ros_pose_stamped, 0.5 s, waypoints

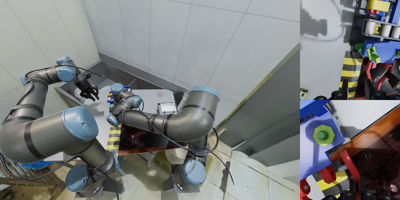R 418 124 142, 3 1 -100, -45 -89 -2, 9. L 482 315 274, -12 -32 -94, 20 -94 29, 28. Camera -92 -51 951, 63 -4 -77, -4 -100 2
right_pose: {position: {x: 0.4182, y: 0.1243, z: 0.1422}, orientation: {x: -0.972, y: 0.234, z: -0.014, w: 0.008}}
right_gripper: {position: 0.0087}
left_pose: {position: {x: 0.4824, y: 0.3153, z: 0.2736}, orientation: {x: 0.981, y: 0.089, z: -0.078, w: 0.156}}
left_gripper: {position: 0.0284}

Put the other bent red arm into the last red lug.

right_pose: {position: {x: 0.4182, y: 0.1241, z: 0.1424}, orientation: {x: -0.972, y: 0.234, z: -0.014, w: 0.008}}
right_gripper: {position: 0.0002}
left_pose: {position: {x: 0.4577, y: 0.2869, z: 0.2709}, orientation: {x: 0.948, y: -0.022, z: -0.079, w: 0.309}}
left_gripper: {position: 0.0285}
